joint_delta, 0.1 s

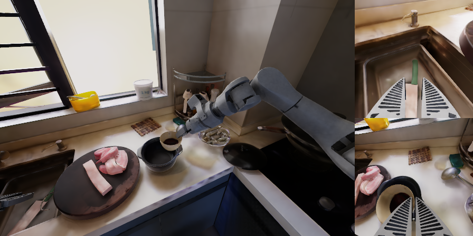R joints 2 -43 -44 -108 119 -68 -44, 549 16 156, 36 53 -77, 61 -75 -23, 6. L joints 86 40 -51 -92 -18 39 -49, 370 668 -20, 68 -1 -73, -2 -100 0, 42. Base. Camera 48 24 582, 83 0 -55, 0 -100 0

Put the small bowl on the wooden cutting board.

R564537418517500515527494 L500500500500500500500503 B500500500
